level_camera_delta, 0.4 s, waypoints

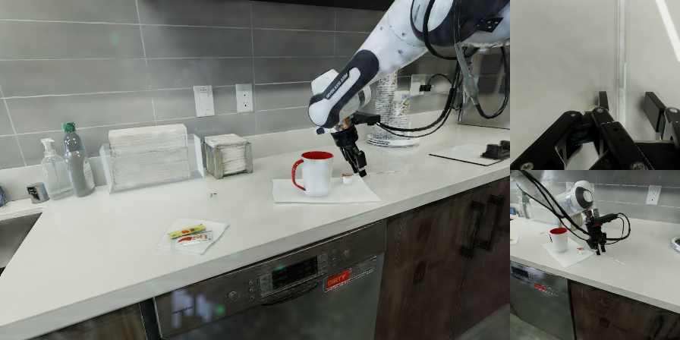R 340 301 864, 41 91 3, 10 -1 -99, 40. Camera 314, -1 31 95, 100 5 0

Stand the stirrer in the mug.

R501503502501500499499
